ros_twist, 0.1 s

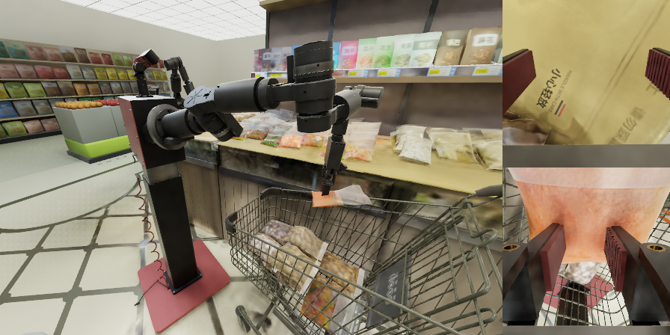R 353 -657 -35, -7 2 -100, -80 -60 5, 30. L 379 449 151, 28 -3 -96, -65 -74 -17, 86. Camera -266 -973 360, 58 71 -40, 78 -63 0

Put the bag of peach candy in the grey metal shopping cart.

right_twist: {linear: {x: -0.002, y: 0.010, z: 0.002}, angular: {x: 0.00, y: -0.03, z: -0.07}}
right_gripper: {position: 0.000}
left_twist: {linear: {x: 0.000, y: 0.000, z: 0.000}, angular: {x: 0.00, y: 0.00, z: 0.00}}
left_gripper: {position: 0.086}
